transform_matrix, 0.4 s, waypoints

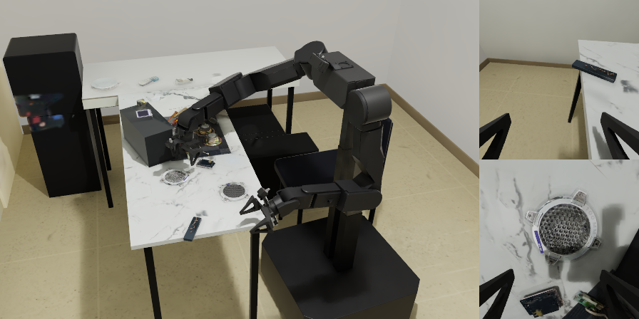R 566 -215 80, 19 9 -98, 53 -85 3, 99. L 449 233 75, 94 0 -35, 1 -100 2, 99. Camera 905 1429 1213, -28 -78 -56, -94 34 0
right matrix: 0.824 0.533 0.191 0.566 0.527 -0.845 0.088 -0.215 0.208 0.029 -0.978 0.080; gripper: 0.099
left matrix: 0.352 0.008 0.936 0.449 0.026 -1.000 -0.002 0.233 0.936 0.024 -0.352 0.075; gripper: 0.099

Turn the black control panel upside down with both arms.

right matrix: 0.659 0.752 0.035 0.483 0.751 -0.660 0.018 -0.245 0.036 0.014 -0.999 0.080; gripper: 0.100
left matrix: 0.351 0.007 0.936 0.449 0.026 -1.000 -0.002 0.235 0.936 0.024 -0.351 0.074
